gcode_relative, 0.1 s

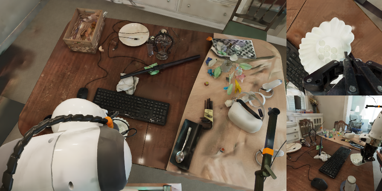R 314 62 92, 9 -15 -98, -51 84 -18, 5. Camera 52 -120 1071, 45 0 -89, 1 -100 0

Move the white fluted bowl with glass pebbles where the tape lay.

G91 G1 X-0.4 Y0.4 Z0.1 A0.0 B0.0 C0.0 S0.0
